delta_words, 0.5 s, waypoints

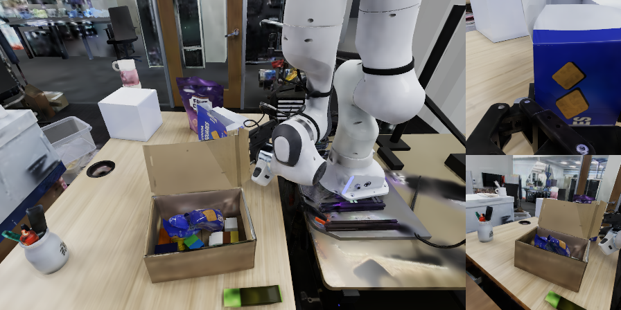R -11 470 684, -68 21 70, 72 1 69, 71. Camera 537, 0 60 80, 100 0 0

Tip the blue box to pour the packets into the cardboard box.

R left 4 down 4 away 17 ccw 3 tipright 1 close 1
